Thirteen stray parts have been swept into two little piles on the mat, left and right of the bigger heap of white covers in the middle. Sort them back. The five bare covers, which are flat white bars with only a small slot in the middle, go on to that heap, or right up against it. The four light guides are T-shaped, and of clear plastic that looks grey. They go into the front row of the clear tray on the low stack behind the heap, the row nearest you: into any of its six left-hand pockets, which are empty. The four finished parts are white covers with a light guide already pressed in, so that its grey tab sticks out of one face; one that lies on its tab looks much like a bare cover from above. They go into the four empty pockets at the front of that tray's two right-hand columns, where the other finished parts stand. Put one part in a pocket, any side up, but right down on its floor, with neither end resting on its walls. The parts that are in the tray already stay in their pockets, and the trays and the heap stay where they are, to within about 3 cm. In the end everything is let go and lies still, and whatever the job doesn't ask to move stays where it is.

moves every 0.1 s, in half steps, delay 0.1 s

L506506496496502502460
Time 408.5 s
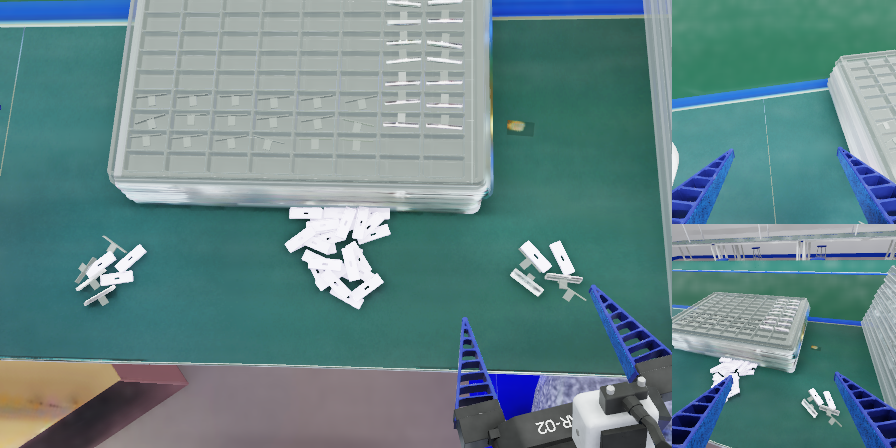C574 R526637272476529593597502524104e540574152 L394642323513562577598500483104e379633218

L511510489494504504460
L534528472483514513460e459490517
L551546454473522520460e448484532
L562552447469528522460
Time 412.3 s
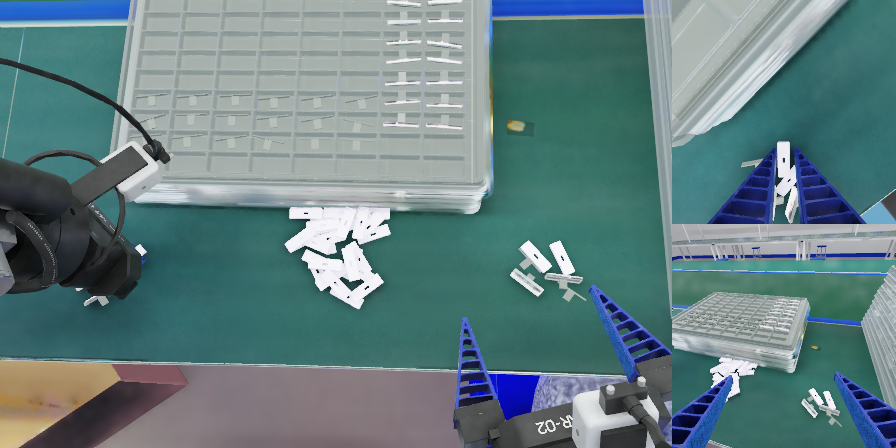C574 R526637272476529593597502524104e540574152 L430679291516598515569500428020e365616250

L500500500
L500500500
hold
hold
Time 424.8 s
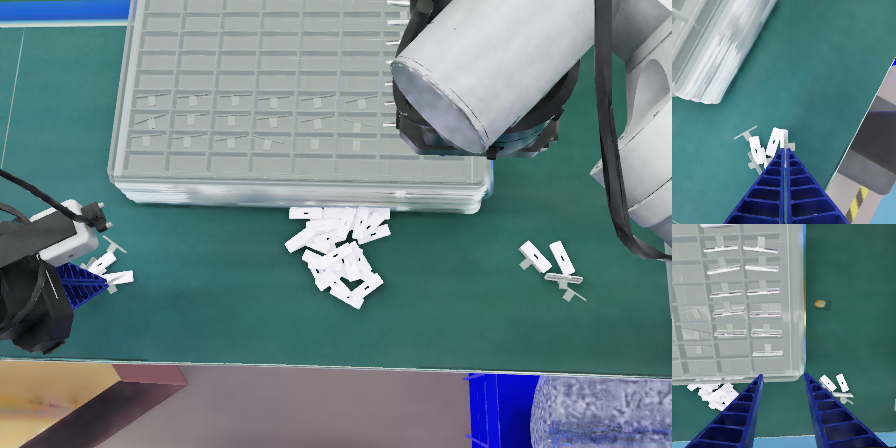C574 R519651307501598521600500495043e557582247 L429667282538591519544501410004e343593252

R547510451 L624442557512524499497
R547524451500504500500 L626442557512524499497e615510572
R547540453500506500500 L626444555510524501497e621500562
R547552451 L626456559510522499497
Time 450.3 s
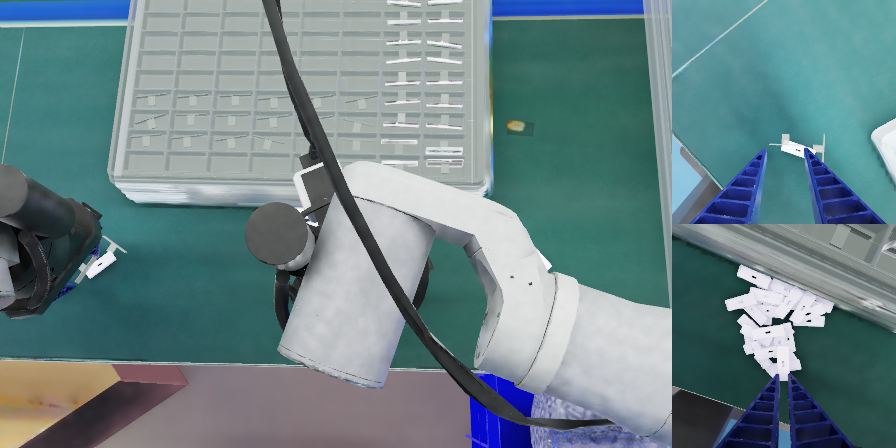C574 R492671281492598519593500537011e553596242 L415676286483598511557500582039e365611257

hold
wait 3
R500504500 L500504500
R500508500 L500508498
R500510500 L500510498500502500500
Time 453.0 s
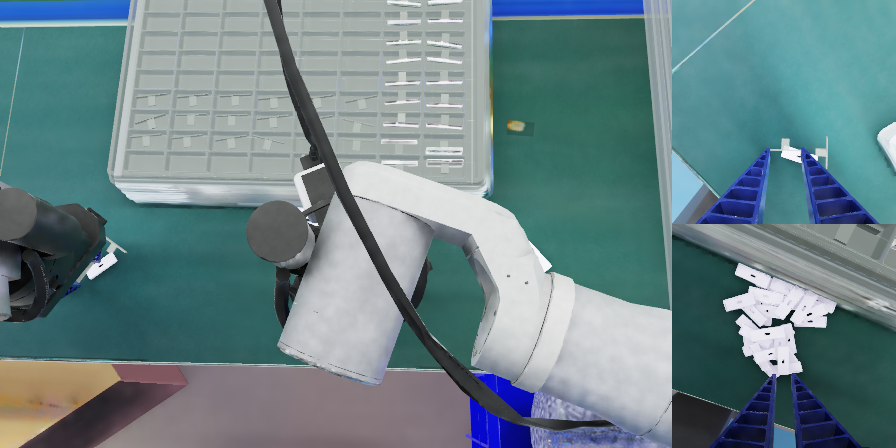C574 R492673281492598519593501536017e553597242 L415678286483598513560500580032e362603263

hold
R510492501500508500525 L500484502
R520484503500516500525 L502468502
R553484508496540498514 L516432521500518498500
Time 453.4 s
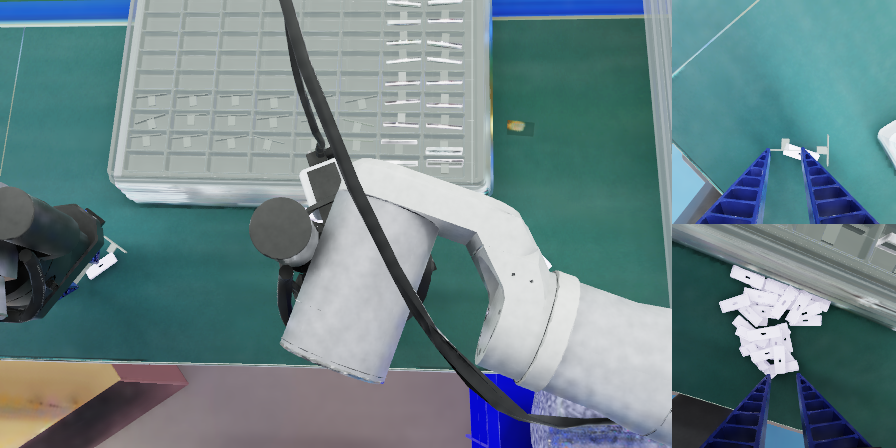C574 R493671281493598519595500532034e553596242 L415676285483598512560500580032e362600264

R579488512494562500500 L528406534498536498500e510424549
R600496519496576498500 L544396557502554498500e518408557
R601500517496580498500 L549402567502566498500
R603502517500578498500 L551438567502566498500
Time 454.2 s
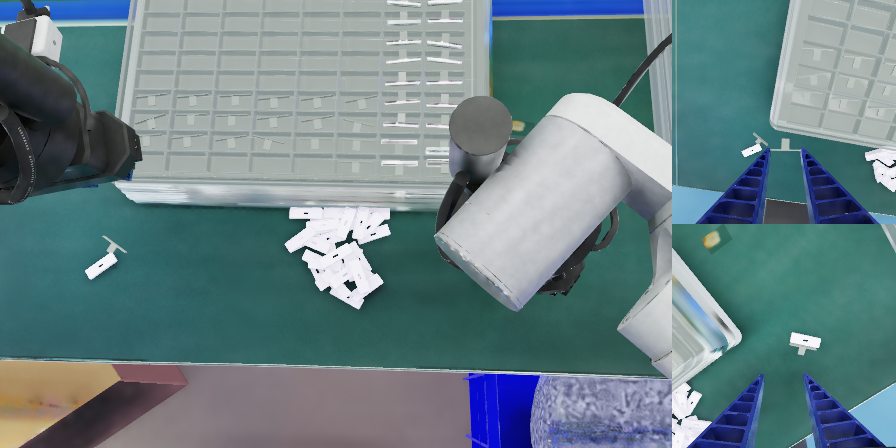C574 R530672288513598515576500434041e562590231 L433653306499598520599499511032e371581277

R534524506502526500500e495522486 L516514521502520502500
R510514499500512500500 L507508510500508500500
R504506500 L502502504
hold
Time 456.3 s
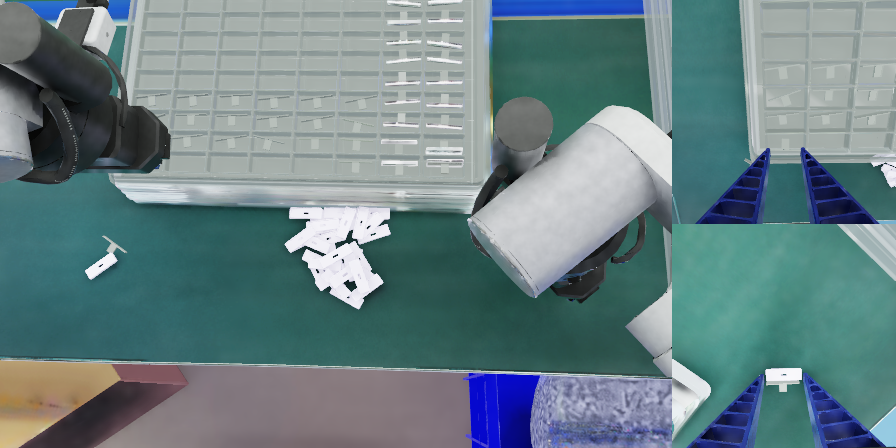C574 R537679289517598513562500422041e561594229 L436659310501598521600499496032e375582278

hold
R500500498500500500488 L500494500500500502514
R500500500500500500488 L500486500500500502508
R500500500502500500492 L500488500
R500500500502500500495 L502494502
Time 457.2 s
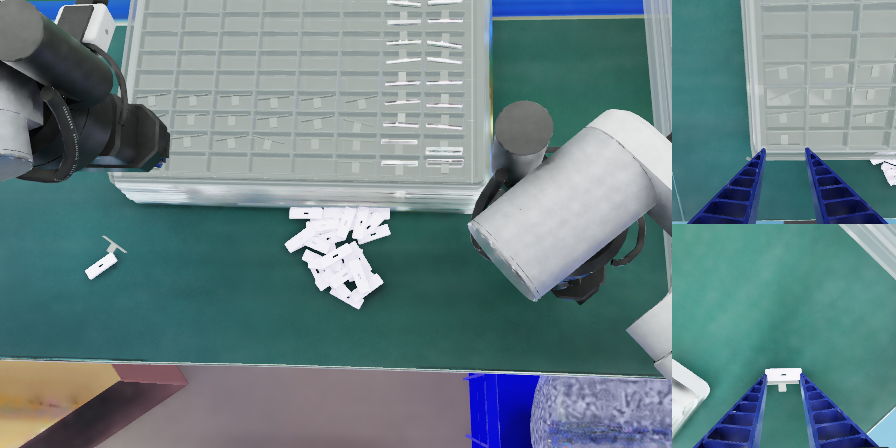C574 R537679288516598513562500422035e561594228 L436657310500598521600500496041e375581278

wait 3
R500484500 L500488498500502500478
R500470500 L498476498500502500478
R486448503 L489470487500518500488
R470434502 L480470471498534500500
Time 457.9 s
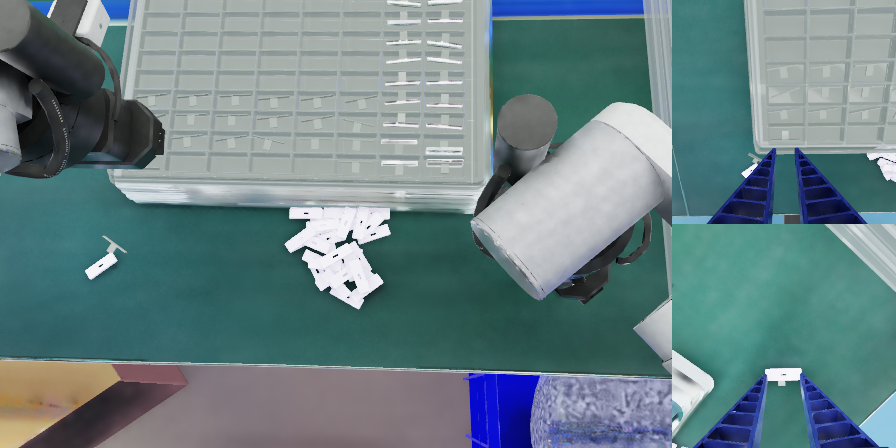C574 R537675288517598513562500422035e561593229 L436654309501598520600500493020e374580278

R420454504502494500500 L469496454498550500500
R380482502502492500500 L460524445498560500500
R346498499498490504500 L453564437498564500500
R348498501500490502500 L455586437498564500500
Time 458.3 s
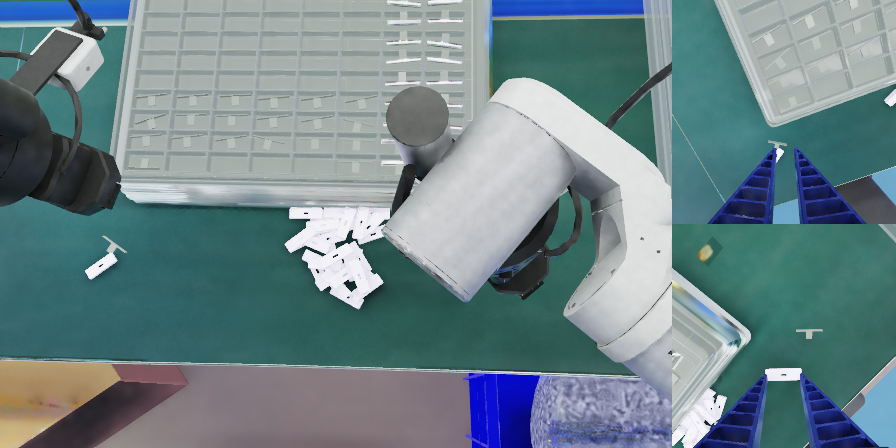C574 R519668288517598514564500423035e555596237 L429655301509598518590500456020e363579274

R352506500500490500500e418528582 L455596435498562500500
R358514498500492500500e413516580 L458594441500558498500e448542452
R408514501500494500500 L469566456500538500500e465534462
R450512500 L484538469498518500500
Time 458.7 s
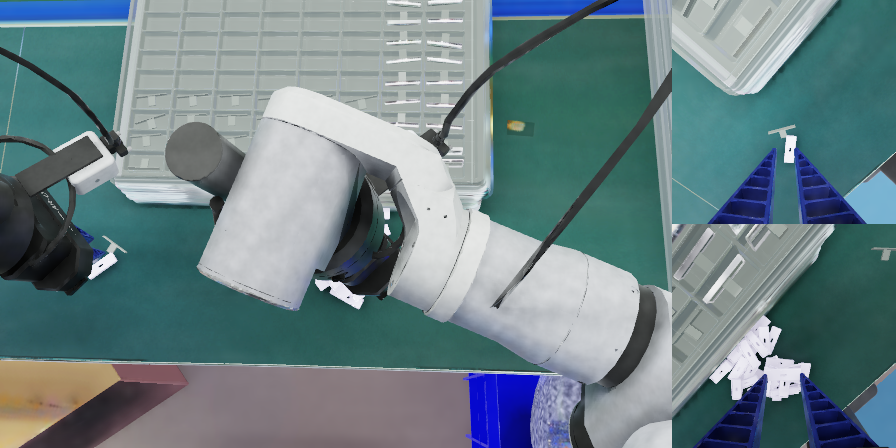C574 R490669288515598515568501426035e540603252 L421673290516598513563501422020e352585266

R484508501 L495514488500508498500
R494502498e499488512 L496506494
Re503486510
R502500504
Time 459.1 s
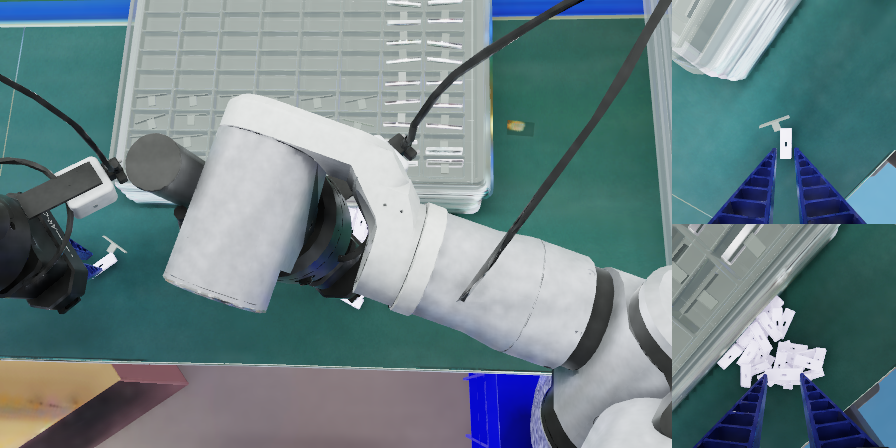C574 R485671288515598514568501427035e536603255 L419676287517598512559500419020e350586263

hold
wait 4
R500504500 L500504500
R500506500 L500508500
R500508498e505478514 L500510500500502500500
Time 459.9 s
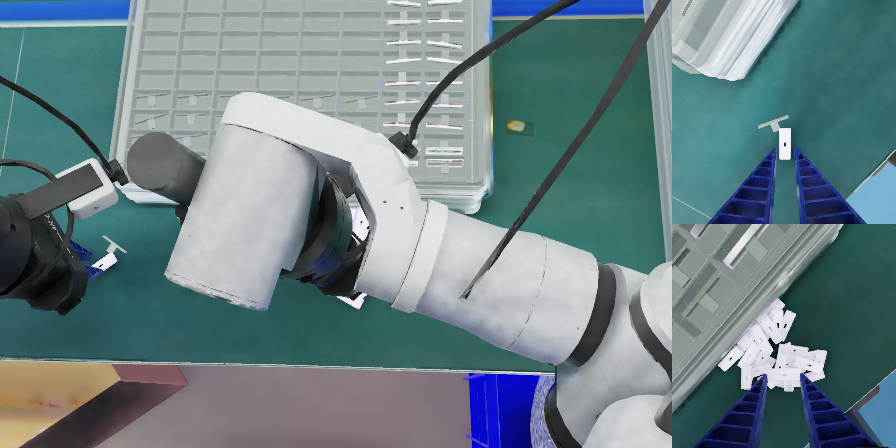C574 R486671288515598515568501427035e536602255 L419676287517598512558500419020e350587263

R500510498e507472518 L500510500
R508508503 L500510500
R506508502 L498510500
R504508502 L498510500500502500500
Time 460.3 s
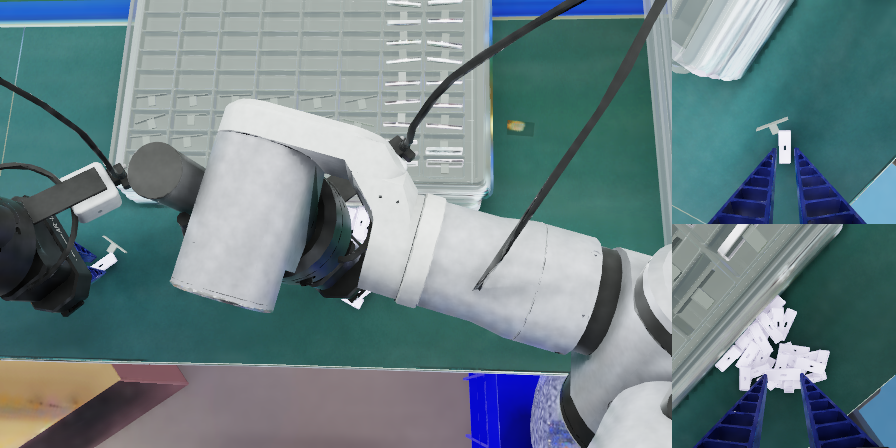C574 R485673288514598514568501427035e537599257 L419678287517598512557500418020e350588263

R504506500e503478514 L500508500
R502504498e503478514
R506498504
hold
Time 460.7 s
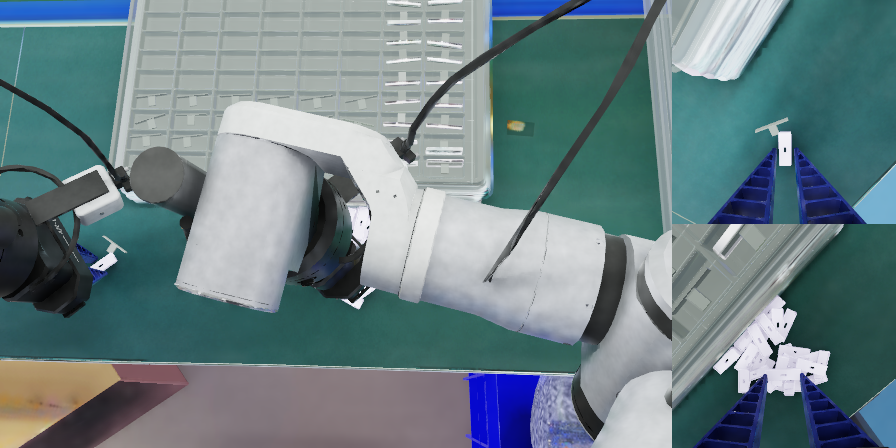C574 R485674288515598514568501427035e537597258 L419679287518598512557500418020e350588263

R500500500
hold
L500498500
L500496500
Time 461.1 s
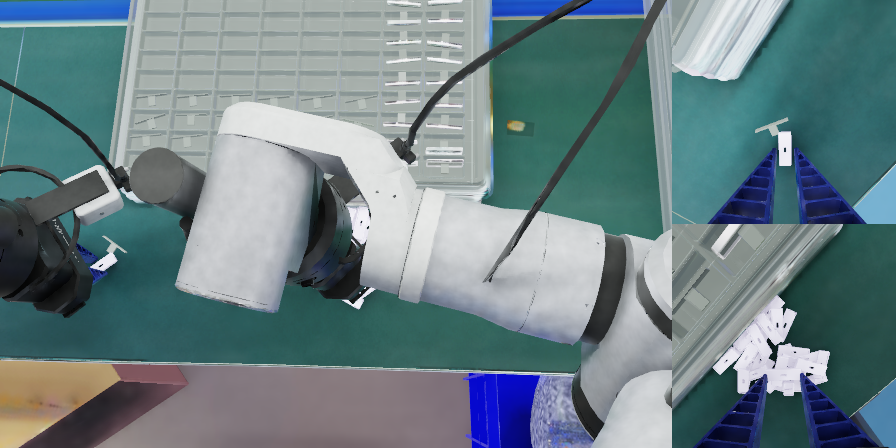C574 R485674288515598514568501427035e537597259 L419679287518598512557500418020e350588263

hold
R500492500500500500514 L498496500500500500488
R500484500500500500508 L498498502500500500488
R500486502 L500498502500500500494
R500494500e502488506
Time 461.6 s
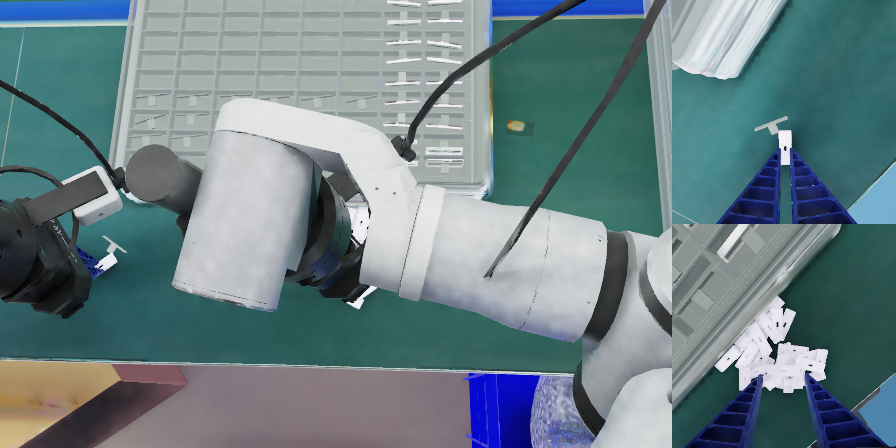C574 R485672288515598514568500427044e538596259 L419679287518598512556500417011e350588263

Re502490506
hold
hold
hold
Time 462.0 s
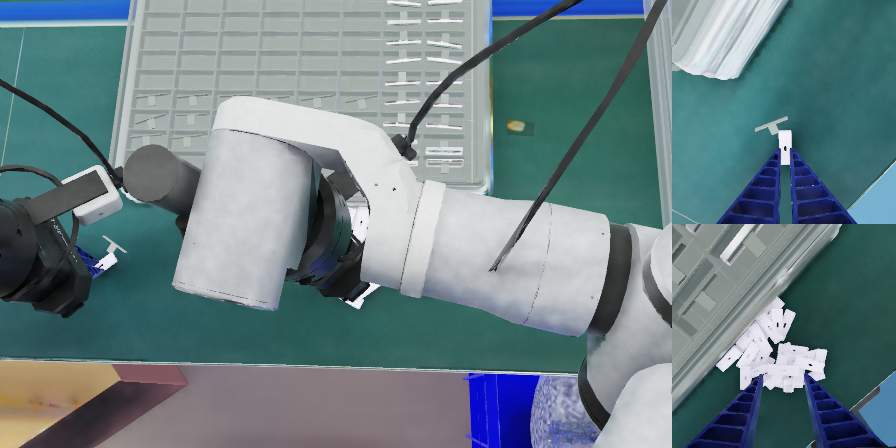C574 R485671288515598515568500427043e538594259 L419679287518598512556500417011e350588263

R500498500 L500490500
R502494500 L500482500
R530488502 L514466501
R558484502e549460485 L528454502500498500500
R588488500500504500500e568454465 L577456505502496498500
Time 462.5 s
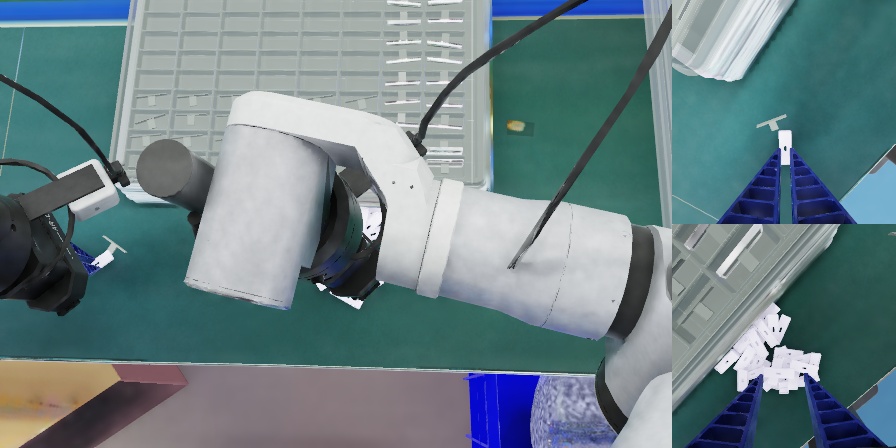C574 R489670288514598514568501427043e542592258 L420674287517598512557500418011e352587265

R604492499 L615468506502492500500
R614502496500506498500 L639480506502492500500
R612508498 L641486512502492500500e633540533
R612518498498504500500 L643490510500492500500e640536518
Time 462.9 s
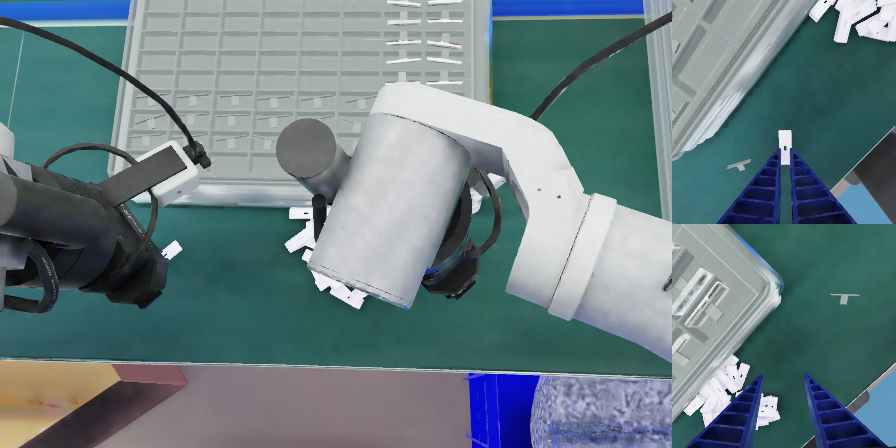C574 R508669288515598514567501425043e554584249 L440668287517598513561500421011e368589273

R616526498498506500500 L643490510500490498500
R598528497500506498500 L633504513502490500500
R580528498500506498500e517498463 L627520511500490500500
R542520499e509506479 L583522508500492502500
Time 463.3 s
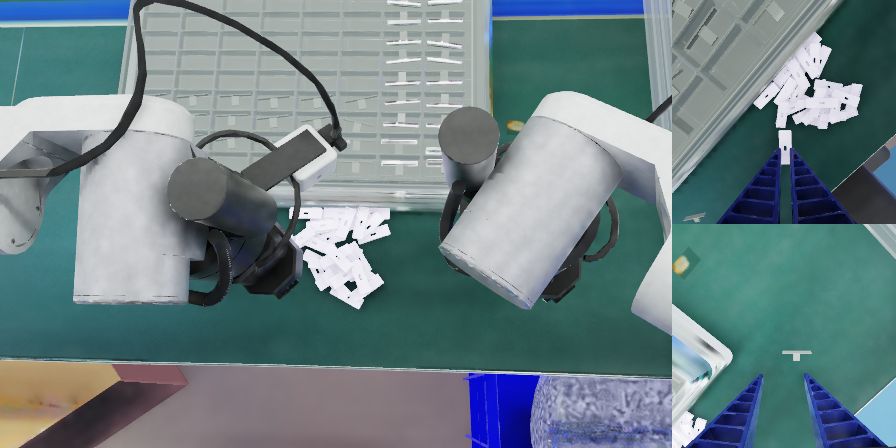C574 R531674288515598514565500424043e563577238 L474668289517598514566499425011e399594275

R520510499 L541516509
R504504502 L513508507
R504502500 L504502502
hold
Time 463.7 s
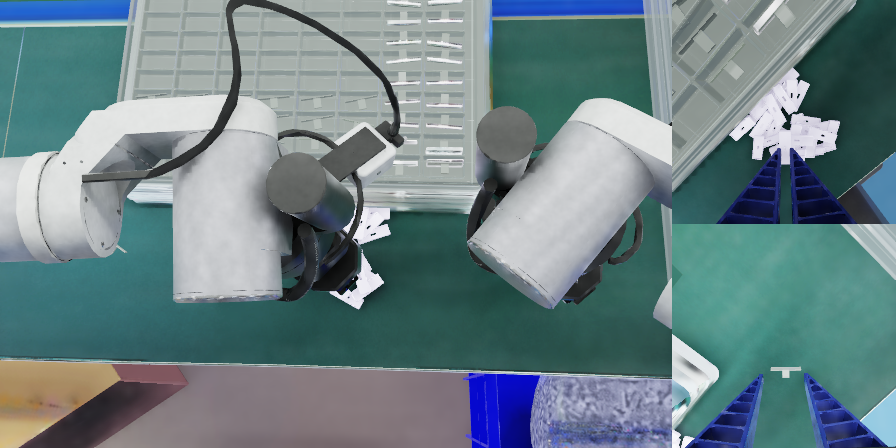C574 R535676288515598513564500423043e564577236 L483670290516598514568500427011e410594272

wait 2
R502506500 L498506500
R502510500 L498508500
R498512498 L500510500
R498510498 L500510500
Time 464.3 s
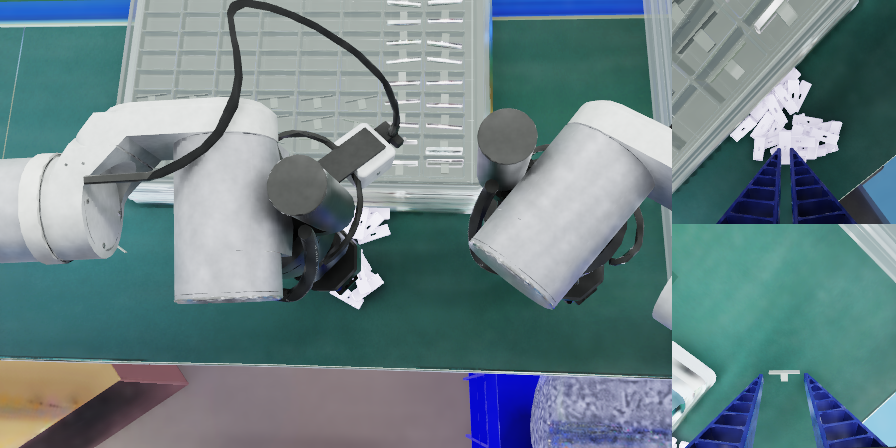C574 R536677288516598513564500423043e564578236 L483671290515598515568500427011e411594272

R498510498 L500510498e500490504
R498512500500502500500 L500510498e500488506
R498512498 L496508504
R498508498 L498506502
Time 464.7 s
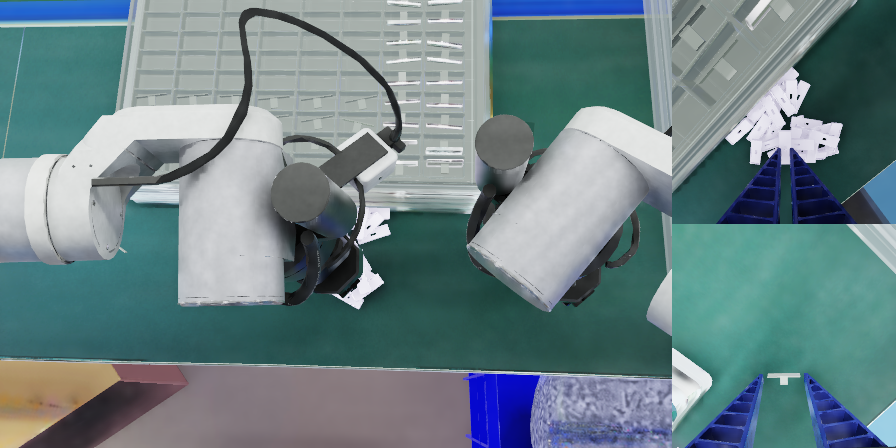C574 R536678288516598513564500423043e564579236 L483673289516598515568500427011e411593273

R498504498
hold
hold
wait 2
R498500500500500500483 L500494500500500500508
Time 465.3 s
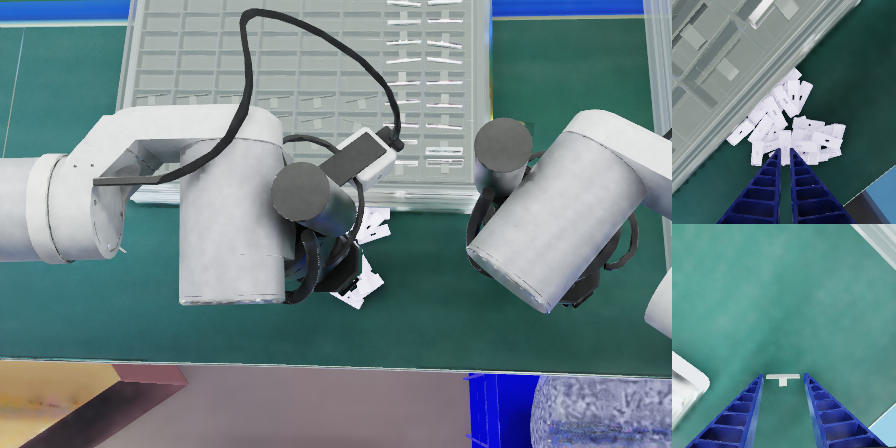C574 R536679288516598513563500423043e564579236 L483673290515598515568500427011e411593273

R498500500500500500483 L500486500500500500507
R498500500500500500491 L500486500500498498505
R500500500500500500495 L500492502
R500500500500500500495
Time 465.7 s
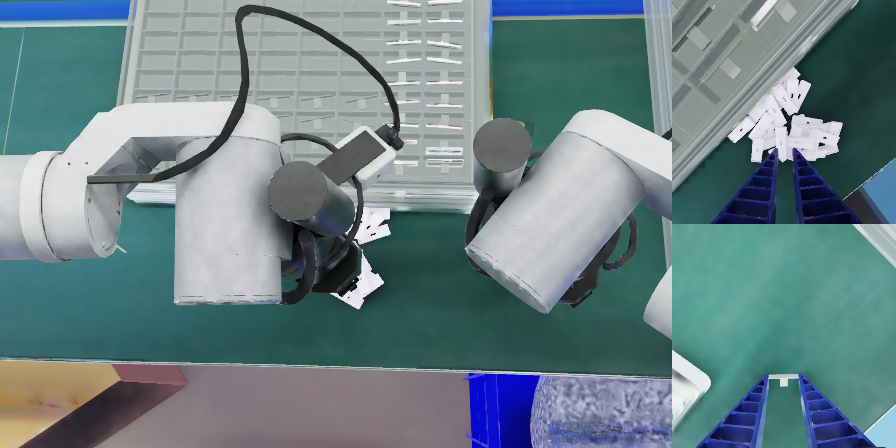C574 R536679288516598513563500422032e563580236 L483672290516598515569500427016e411593273

R500500500500500500495
R500500500500500500505
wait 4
R504488496 L498498500500500500523
R507476489 L496494500500500500523
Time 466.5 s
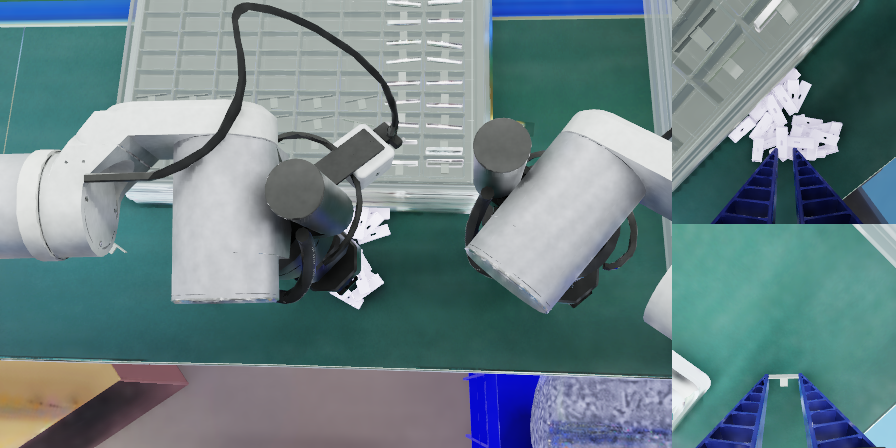C574 R536679288516598513563500422032e563580236 L483671290516598515569500427016e410593273

R496464498500496500500 L470488502500498500513
R482460507500492500500 L446484502500496500500
R446430528500476502500 L416488504500494502500
R421404540498464502500 L400494501498492500500
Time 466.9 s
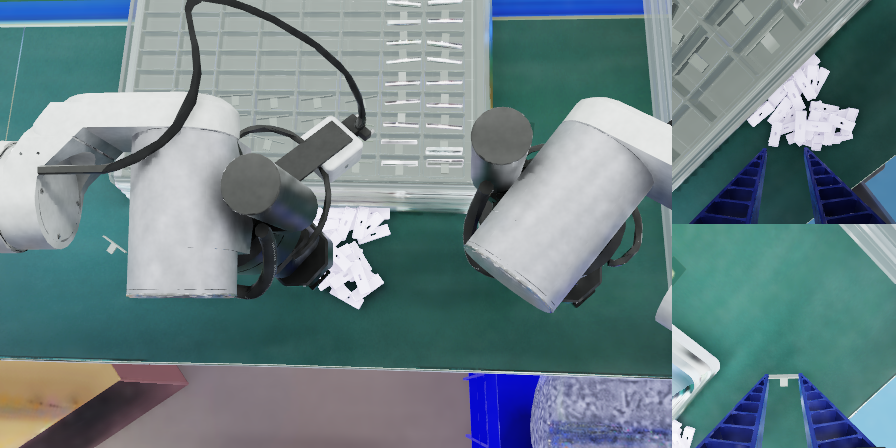C574 R533672287515598513567499426032e564576237 L474669291515598515571500429039e401592275

R398404553502458502500 L392498502498490500500
R395416552502456502500 L394500500500492500500
R393450548502456502500 L394502501500492500500
R397478551504458502500e441532566 L394506501500492498500
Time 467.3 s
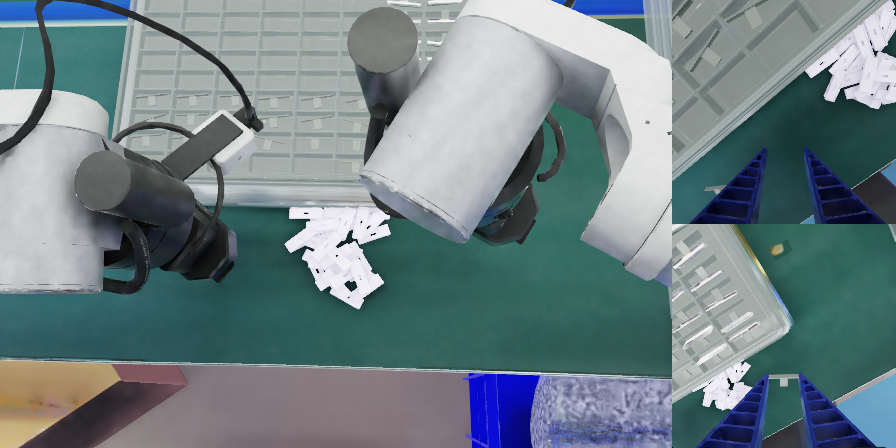C574 R513655296509598516586500450032e557575249 L451669292513598516576501435039e380592275

R399496545500456500500e432534563 L396516503500490498500
R397496547502458500500 L392526504498490500500e409508456
R403504545504460500500 L412528500498494500500e427510457
R409512543502462500500 L430526499500494500500
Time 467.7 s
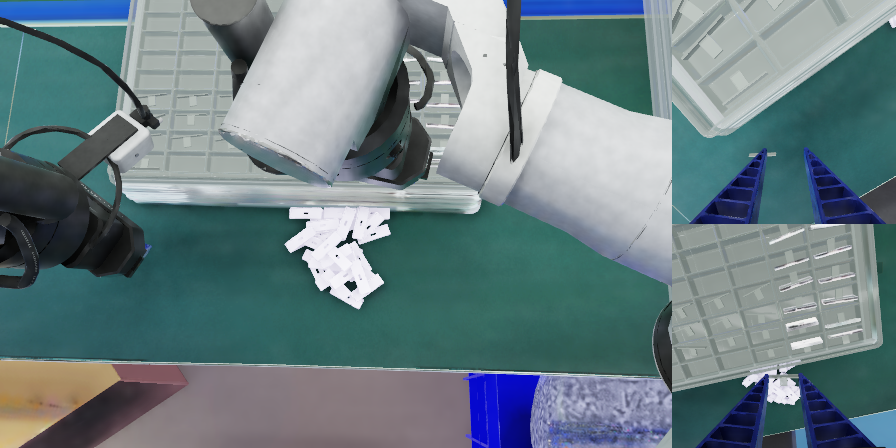C574 R491654305503598519598501480032e544581261 L429672293512598517580500440039e361591269

R440512530502474500500 L464516501
R469510518502488500500 L486510499
R491506509 L500506498
R494500504 L498504498
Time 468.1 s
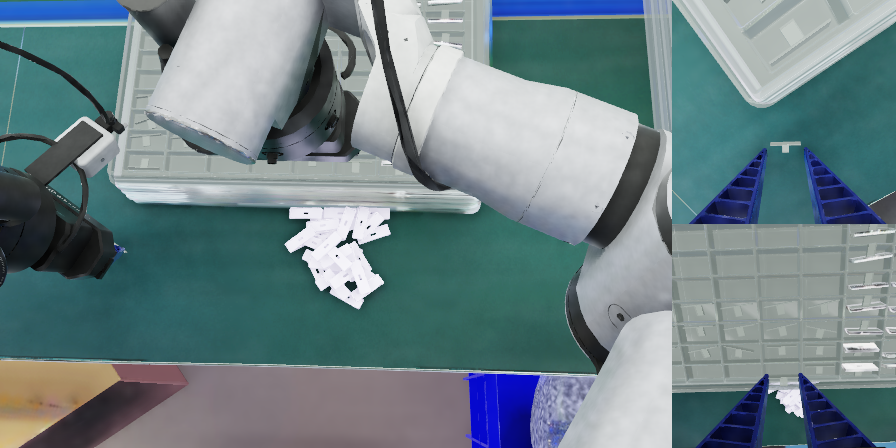C574 R480656310500598520600501496032e535583267 L423675294512598517581500442039e355592265

hold
hold
hold
hold
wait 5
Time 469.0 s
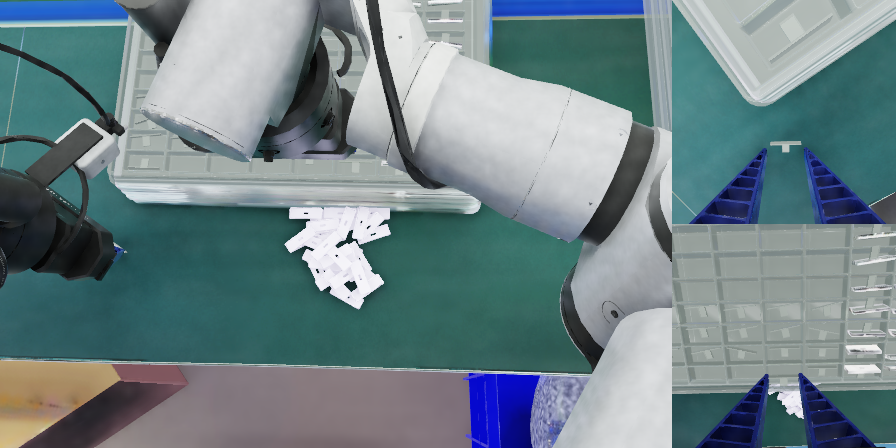C574 R480656311500598521600501496032e534583267 L422676293512598517581500442039e355592265

hold
R500504500 L500504500
R502506500 L500508500
R502510498 L500510500
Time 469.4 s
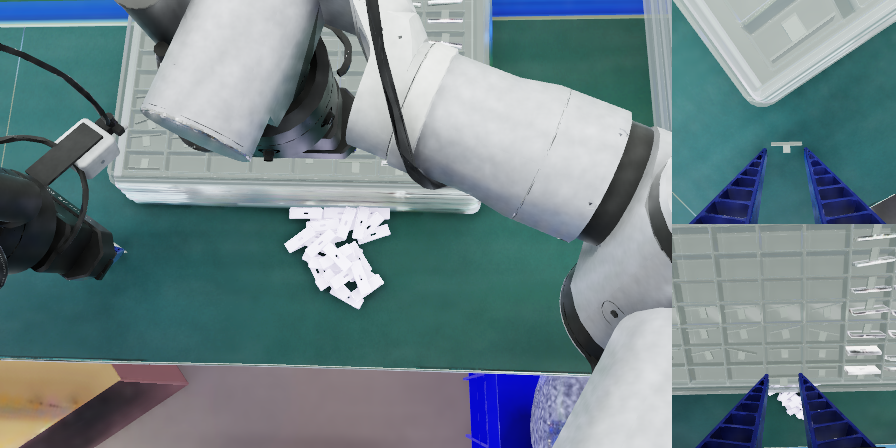C574 R480656311500598521600501496032e534583267 L422676294512598517581500442039e355592265

R502510498 L502510498
R500510498 L502510498
R500510498 L502508498
R502512498 L502508500
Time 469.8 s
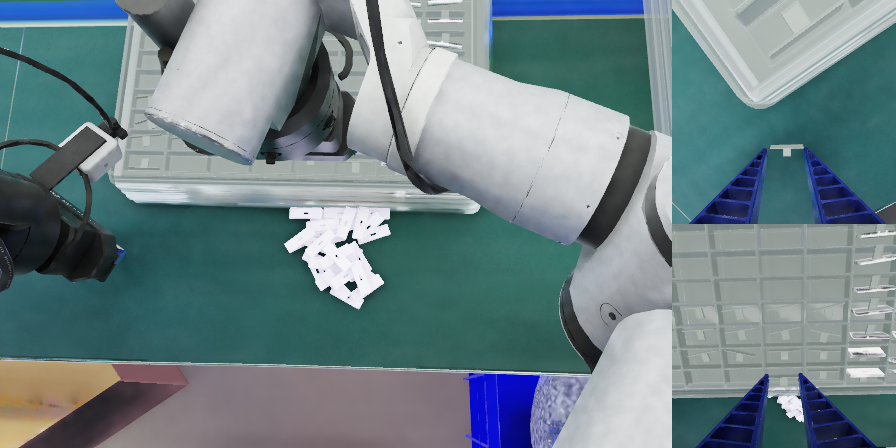C574 R480658311500598521600501496032e534584267 L422678293512598517581500442039e355593264

R502508498 L502506500
R500504498 L502504498
hold
hold
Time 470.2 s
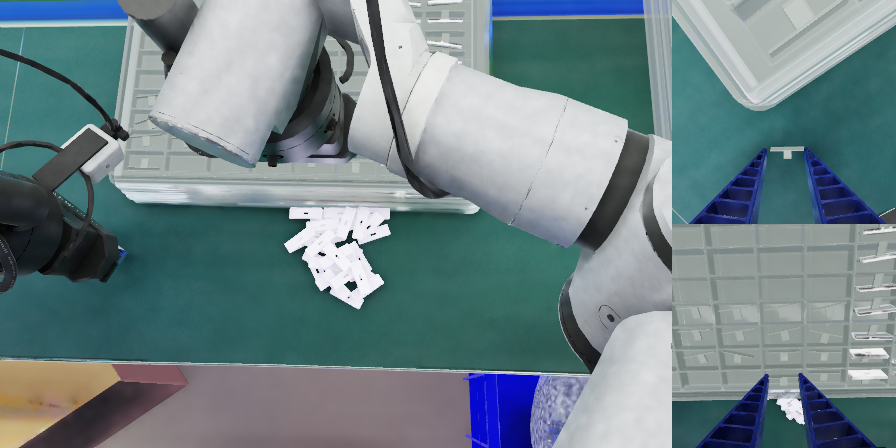C574 R480659311500598521600501496032e534584267 L422679293512598517581500442039e355593264

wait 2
R500494498500500498514 L502500500500498500488
R500486498500500500508 L500498500500498500488
R498486500 L500498500500500500493
R502492502 L500500500500500500495
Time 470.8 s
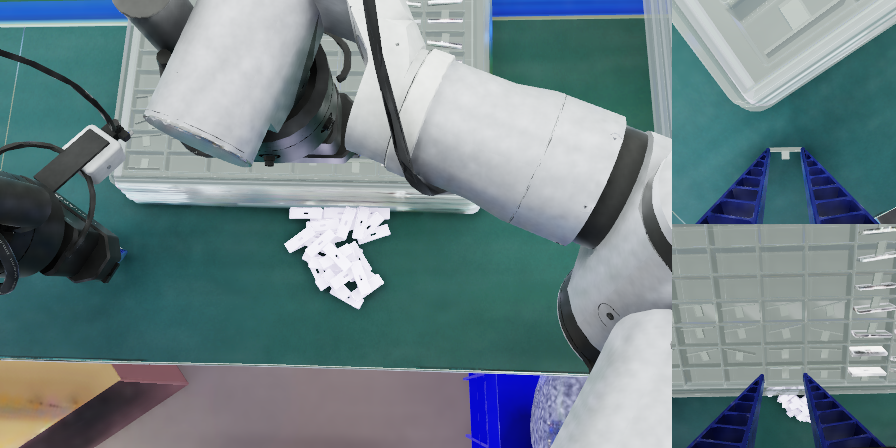C574 R479658311500598521600501496041e534584267 L422679293512598517582500442032e356593264

L500500500500500500495
L500498500500500500495
L500500500500500500505
hold
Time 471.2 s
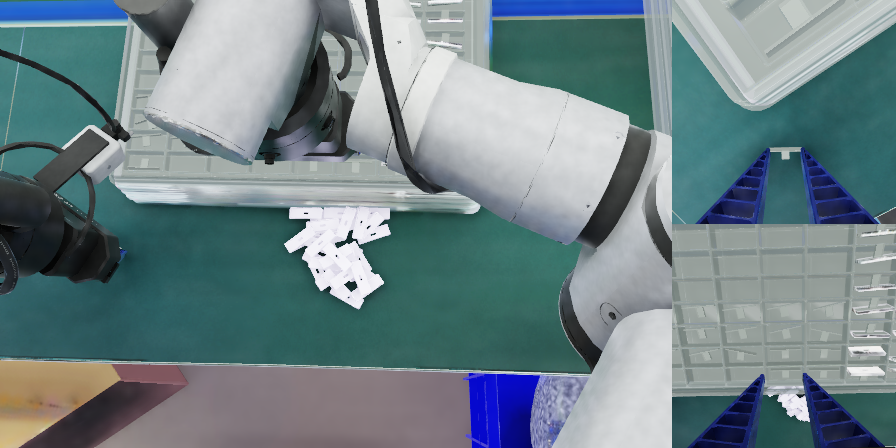C574 R480657311500598521600501496040e534583267 L422679293512598517581500442032e356593265

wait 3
R502488500 L500482502
R504476500 L500466502
R535468489502496500500 L515430513500490500500
R567466479500492500500 L527406520500482500500
R604482467500488498500 L547396535502478498500
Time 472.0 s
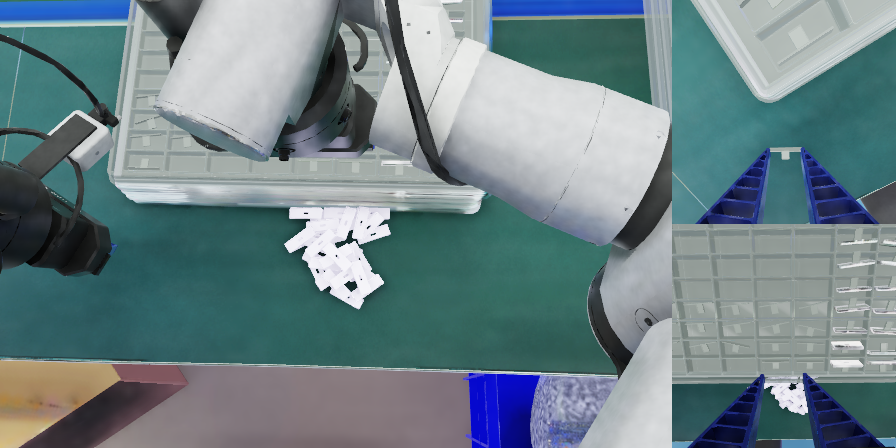C574 R485652309500598521600501499040e539580264 L423670294510598517585500447032e357590267

R620496461500486500500 L553402538500472498500
R631504455498486500500 L555436542502468500500e565488536
R629502457500486500500 L555470542502470500500
R631502455500488500500 L553492538500470500500
